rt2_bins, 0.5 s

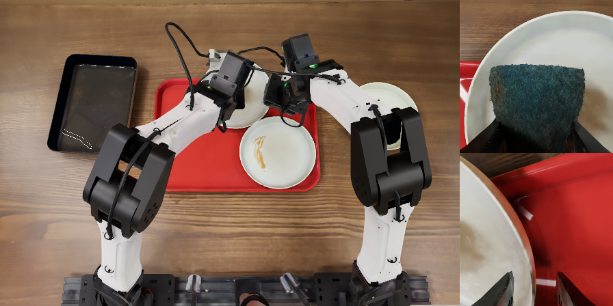R 443 -74 32, 22 32 -92, -21 -90 -37, 30. L 461 46 64, 58 1 -81, 5 -100 2, 41. Camera 24 26 907, 31 0 -95, -1 -100 -1

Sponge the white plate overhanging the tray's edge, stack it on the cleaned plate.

0 128 128 128 128 128 128 255 128 128 128 128 128 128 255
